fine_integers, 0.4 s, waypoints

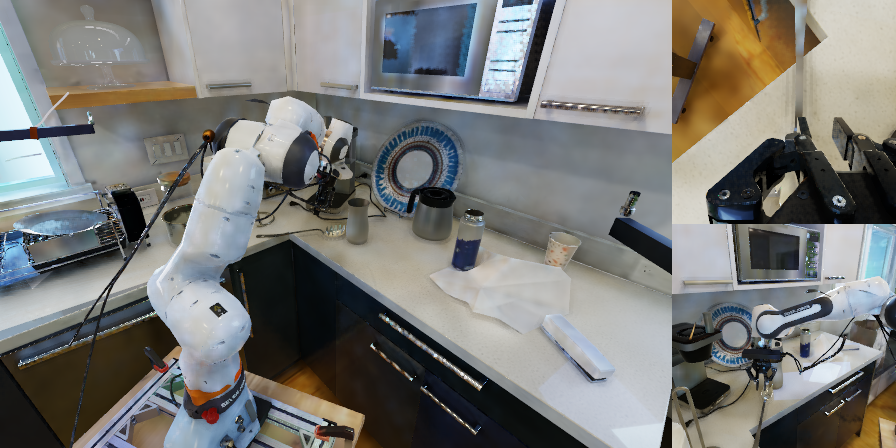R 664 58 110, -10 27 -96, 92 39 2, 28. Camera -317 -402 626, 82 32 -47, 36 -93 0
66368,5801,10975,-15930,-24206,-2535,2811

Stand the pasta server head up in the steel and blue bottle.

64811,6831,2356,-16318,-23984,-2187,2781
